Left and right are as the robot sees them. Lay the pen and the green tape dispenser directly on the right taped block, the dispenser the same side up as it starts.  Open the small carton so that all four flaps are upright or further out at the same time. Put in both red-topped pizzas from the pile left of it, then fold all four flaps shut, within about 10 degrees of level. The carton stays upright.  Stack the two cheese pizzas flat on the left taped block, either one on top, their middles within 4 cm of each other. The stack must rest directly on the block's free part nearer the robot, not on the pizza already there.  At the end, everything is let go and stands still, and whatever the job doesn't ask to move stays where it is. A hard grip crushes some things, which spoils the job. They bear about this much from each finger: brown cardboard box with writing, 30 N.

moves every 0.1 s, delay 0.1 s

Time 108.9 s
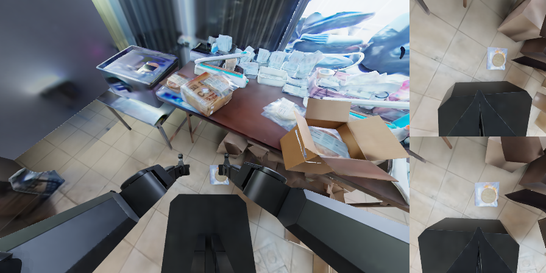C560 R534713304492595528600509499000e552595266 L467714303516595526599484498000e448596264

R507509505e510513497 L488505514
R501509505 L496506515504500498500e492510500
R505512498 L488508504e495508501
R507511498499498500500e500508503 L484507506498498502500
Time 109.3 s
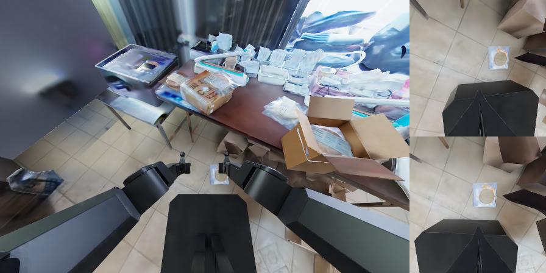C561 R534715309492595529600509500000e555598269 L469716307516595528599483501000e451599267

R512512496496500497500 L493504510501503500500e491509499
R507507507 L486507508e491510497
R506508507 L494505512502498499500
R502510505 L494507510502496499500
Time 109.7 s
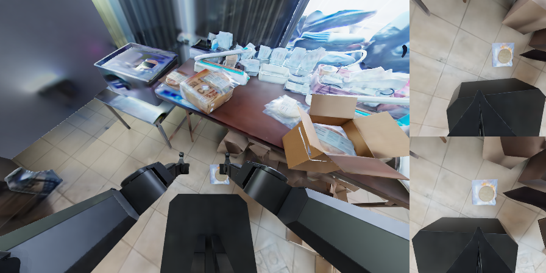C561 R531713304493596526600508499000e550595265 L464713304516595525599484497000e444596263

R507510504499499499500 L494506511500499499500
R508510503 L490508506e500506509
R507509506 L485509508e499506508
R510509505 L486508509
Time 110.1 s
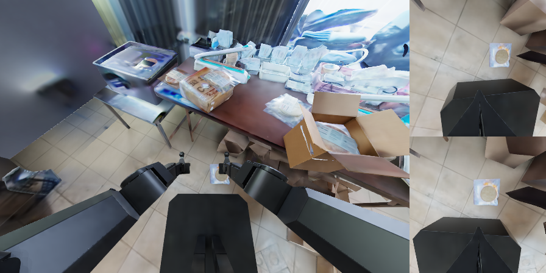C560 R531714308492596525600509499000e549597269 L462716305517596523599484496000e443598267

R505511503e504512499 L491506517502496500500
R504508504499499499500e505511500 L499501521501498499500e497506508
R501508506 L501501519e496507506
R507511501500496498500 L500502519502499499500
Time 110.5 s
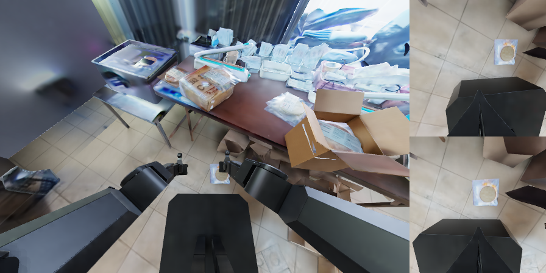C560 R535715311490596525599510500000e556598272 L466718307516597521599484500000e449600269

R512513498499499496500e506513497 L499503517503499499500
R506510502e507513496 L494506513
R500509504 L497504514504500499500e499506507
R505510500498498499500 L483508504497498503500e497505508
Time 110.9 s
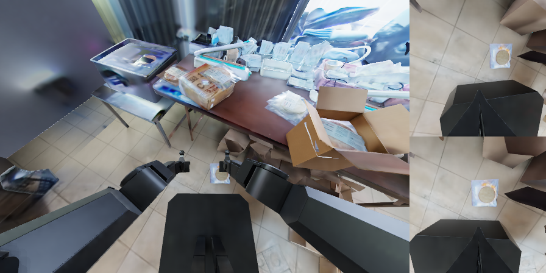C560 R529715308490596525599510500000e550598269 L461717305516596522599483500000e443599266

R513511498497500496500e508513496 L494503514
R508508507e515515494 L494504514
R501508507502501503500 L491505513e496507505
R505514496 L487509508e499506508
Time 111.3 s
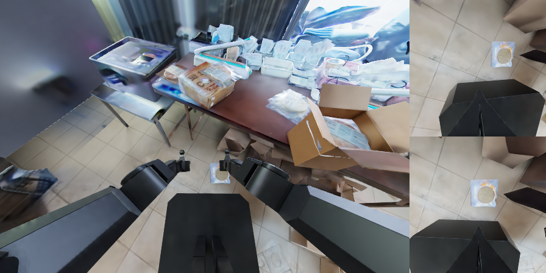C560 R532712312492597523600508500000e553596271 L467713310519596522598481499000e446597269

R511512497497500498500e503511500 L483508505498499502500
R508511499497500498500 L487505511
R506510503 L495502519503500499500e497506508
R506509504e507513496 L490505514e498506508
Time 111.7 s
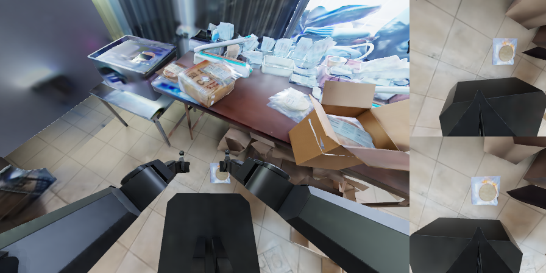C560 R529714312492598520600509500000e549597273 L463715311521596520598479502000e441598272

R506509504e509514494 L483507511502502503500
R500508505 L485505514
R507511498 L487502518501499500500
R509512497 L487502517
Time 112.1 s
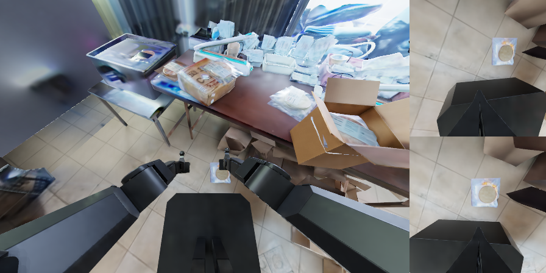C561 R531717309492598521600508500000e553602268 L466720304521596518598479498000e445602267

R510512497 L485502519502498502500
R510512497 L489503516502499501500
R509514497 L489505515e493508502
R510511499498500498500 L490502518e493506505
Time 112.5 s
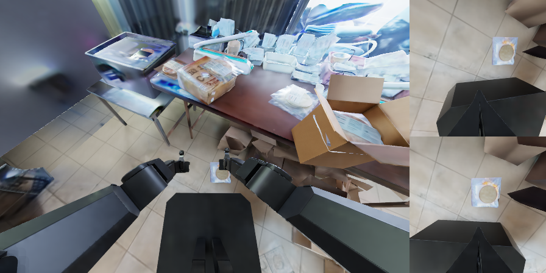C560 R532711311492597521600508500000e555597269 L466714306520596517598480498000e446596269

R510511499e507512498 L490502519
R510511500e507513497 L489503518
R507510503 L489504516503499499500e494507505
R507515500 L487507511
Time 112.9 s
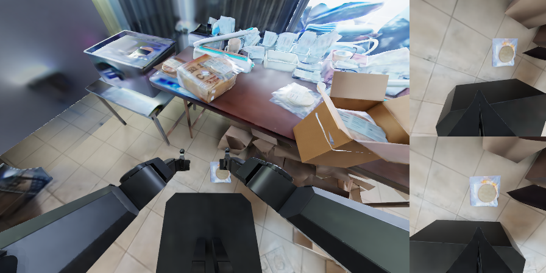C561 R531710310493598519600508499000e554596268 L466712308522596518598478497000e443596268

R509513498 L485507509
R513510498497500497500 L489503515502500499500e497504509
R506507504e512514493 L485506509
R506509504 L490504517
